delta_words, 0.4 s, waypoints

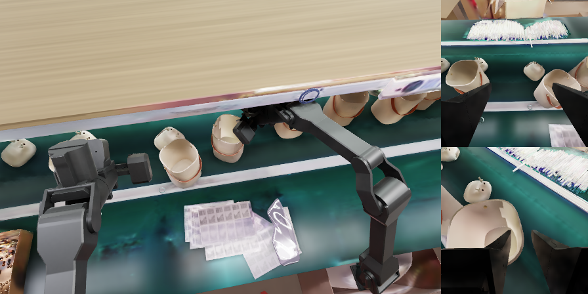R 69 674 464, -55 73 39, 57 -1 82, 29. L -251 545 255, -12 65 75, 99 1 15, 86. Camera 822, 0 88 47, 100 0 0

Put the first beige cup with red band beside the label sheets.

R left 3 down 14 away 3 tipnear 2 tipright 2 open 1
